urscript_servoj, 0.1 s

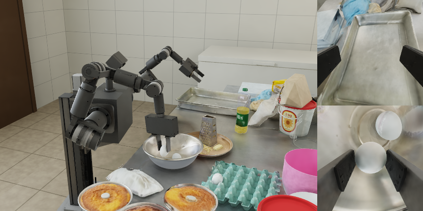R joints 68 100 86 83 7 68 -65, 423 -273 82, 12 -7 -99, 89 -43 14, 42. L joints -97 -2 58 -111 -85 79 -9, 526 614 193, 78 -2 -62, -14 -98 -15, 86. Torso joints 377. Base. Head 0 44. Camera 660 -1647 806, -18 92 -34, 98 19 0
servoj([1.1798, 1.7424, 1.5016, 1.4431, 0.1256, 1.1900, -1.1425]) # right
rq_move(130) # right
servoj([-1.6970, -0.0351, 1.0043, -1.9442, -1.4852, 1.3820, -0.1487]) # left
rq_move(0) # left
set_torso([0.377])
set_base([0.000, 0.000, 0.0000])
set_head([-0.0001, 0.7683])

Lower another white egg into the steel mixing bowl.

servoj([1.1580, 1.7135, 1.5449, 1.4679, 0.0753, 1.1376, -1.1026]) # right
rq_move(138) # right
set_head([0.0000, 0.7659])
